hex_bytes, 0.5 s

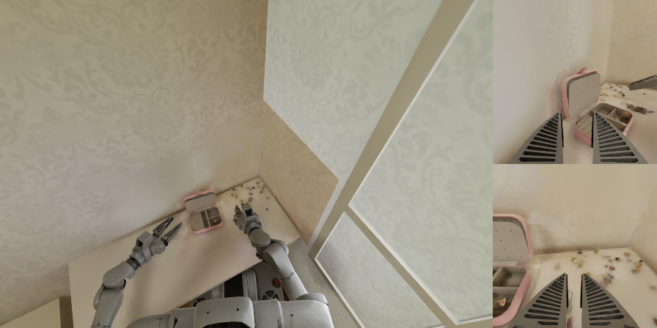R -46 1137 634, -30 52 80, 94 0 35, 21. L -351 1102 533, 49 24 84, 86 0 -50, 46. Camera 1214, -1 78 63, 100 1 0

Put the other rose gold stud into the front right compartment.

821AB483280E7BD7F4CF68008008008008008009A7
